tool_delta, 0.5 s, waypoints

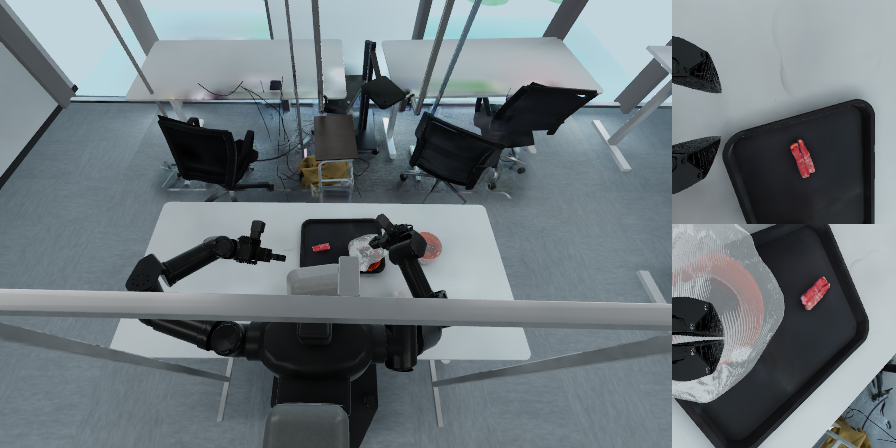R 174 1223 638, -49 82 30, 51 -1 86, 1. L -242 1211 553, 40 88 28, 91 -33 -26, 44. Camera 1351, 1 85 52, 100 -1 0

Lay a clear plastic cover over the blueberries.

R488497513501499501499 L500500500500500500499
